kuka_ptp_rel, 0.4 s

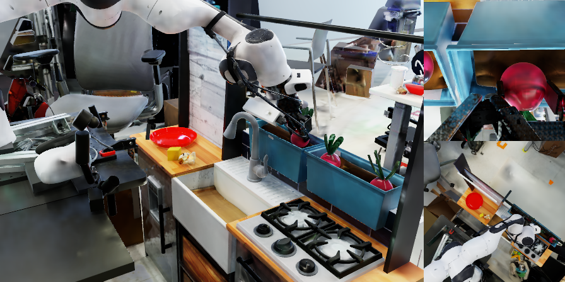R joints -6 73 -29 -60 65 145 -61, 801 -310 275, 48 2 -88, -5 100 -1, 50. Camera 48 -1166 735, 44 81 -39, 88 -48 0

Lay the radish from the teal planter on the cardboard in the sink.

PTP_REL {A1 4.05, A2 -11.60, A3 -0.72, A4 -17.86, A5 1.42, A6 2.96, A7 -4.82}
GRIP(9.1)
